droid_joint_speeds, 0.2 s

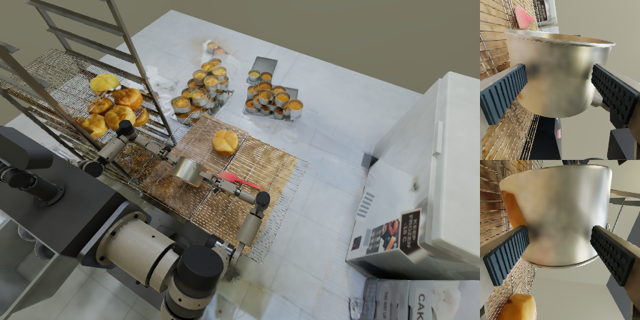R joints 128 -91 90 59 89 -91 -2, 371 -153 109, -3 100 -1, -14 1 99, 64. L joints 50 108 66 51 120 97 12, 371 -9 110, -3 -100 -1, -14 0 99, 66. Camera 47 -521 1036, 45 24 -86, 48 -88 1

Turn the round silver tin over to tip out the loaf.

[-0.14, 0.00, -0.01, 0.14, 0.02, 0.13, 0.70, 0.20, 0.19, 0.01, 0.12, 0.23, -0.12, -0.15, -0.78, 0.18]
